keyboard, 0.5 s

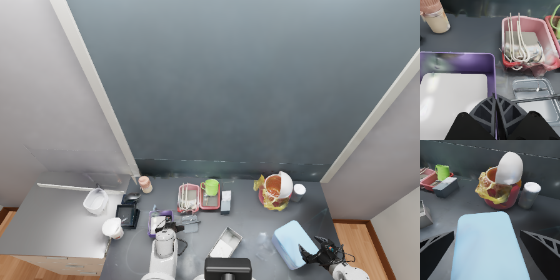R 469 1100 311, -29 57 77, 93 -1 36, 89. L -204 1239 455, -5 77 64, 100 -1 9, 2. Camera 1329, 0 76 65, 100 -1 0

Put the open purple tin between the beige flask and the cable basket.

L> a9 f1 w29 e2 x2
